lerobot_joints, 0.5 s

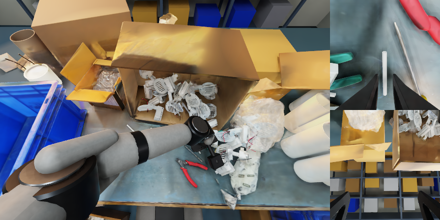R joints 52 71 127 -142 5 -67 -69, 279 -260 424, 78 -2 -62, 2 100 0, 89. L joints -49 1 -81 -66 -37 -1 -66, 401 -96 17, 0 2 -100, -40 91 2, 19. Camera 240 39 590, 50 0 -86, 0 -100 0
{"right_j1.pos": 52.2, "right_j2.pos": 71.2, "right_j3.pos": 127.1, "right_j4.pos": -141.5, "right_j5.pos": 5.3, "right_j6.pos": -67.3, "right_j7.pos": -68.7, "right_grip.pos": 99, "left_j1.pos": -49.0, "left_j2.pos": 0.9, "left_j3.pos": -81.2, "left_j4.pos": -66.1, "left_j5.pos": -37.3, "left_j6.pos": -1.3, "left_j7.pos": -66.2, "left_grip.pos": 21}

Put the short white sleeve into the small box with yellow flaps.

{"right_j1.pos": 52.2, "right_j2.pos": 71.2, "right_j3.pos": 127.1, "right_j4.pos": -141.5, "right_j5.pos": 5.3, "right_j6.pos": -67.3, "right_j7.pos": -68.7, "right_grip.pos": 99, "left_j1.pos": -47.8, "left_j2.pos": 0.0, "left_j3.pos": -81.0, "left_j4.pos": -63.9, "left_j5.pos": -38.4, "left_j6.pos": -1.8, "left_j7.pos": -65.2, "left_grip.pos": 21}
